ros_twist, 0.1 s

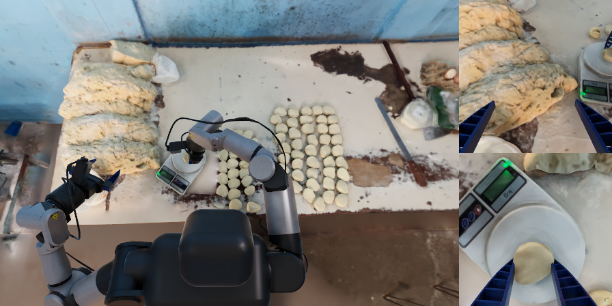R 424 109 58, -6 34 -94, 99 17 0, 43. L 338 409 186, 74 -31 -60, -39 -92 -1, 102. Camera 67 -46 1144, 33 -2 -95, -1 -100 2

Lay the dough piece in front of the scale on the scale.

right_twist: {linear: {x: -0.001, y: -0.001, z: -0.015}, angular: {x: 0.00, y: 0.00, z: 0.00}}
right_gripper: {position: 0.043}
left_twist: {linear: {x: 0.000, y: 0.000, z: 0.000}, angular: {x: 0.00, y: 0.00, z: 0.00}}
left_gripper: {position: 0.102}
